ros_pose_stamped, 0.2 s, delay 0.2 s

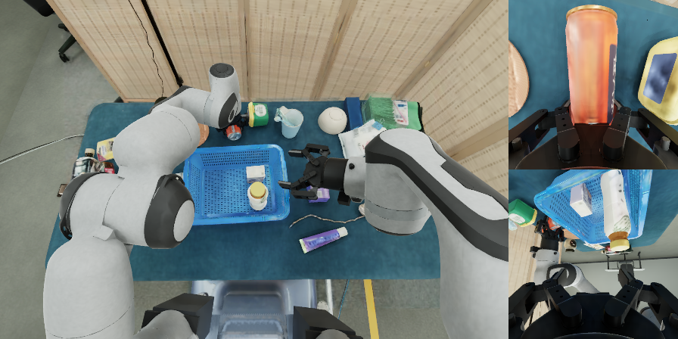R 475 -54 281, 22 85 -47, -97 25 0, 82. L 727 147 16, -1 0 -100, 33 -94 0, 52. Camera 244 1 858, 36 5 -93, 10 -99 -1
right_pose: {position: {x: 0.4754, y: -0.0545, z: 0.2811}, orientation: {x: -0.526, y: 0.679, z: 0.315, w: 0.405}}
right_gripper: {position: 0.0822}
left_pose: {position: {x: 0.7266, y: 0.1472, z: 0.0162}, orientation: {x: 0.986, y: 0.166, z: -0.004, w: 0.000}}
left_gripper: {position: 0.0517}

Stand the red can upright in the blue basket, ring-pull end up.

right_pose: {position: {x: 0.4988, y: -0.0488, z: 0.2856}, orientation: {x: -0.486, y: 0.703, z: 0.353, w: 0.382}}
right_gripper: {position: 0.0819}
left_pose: {position: {x: 0.7250, y: 0.1474, z: 0.0580}, orientation: {x: 0.987, y: 0.163, z: -0.001, w: 0.001}}
left_gripper: {position: 0.0521}
